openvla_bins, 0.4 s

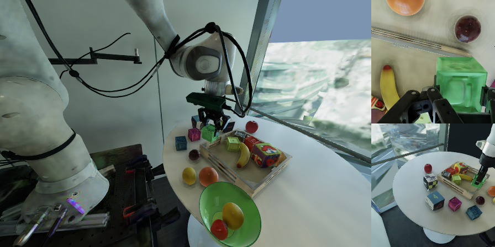R 111 35 533, -1 88 48, -72 -34 60, 49. Camera 427, 2 -88 -48

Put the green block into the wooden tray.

158 154 132 127 150 141 25
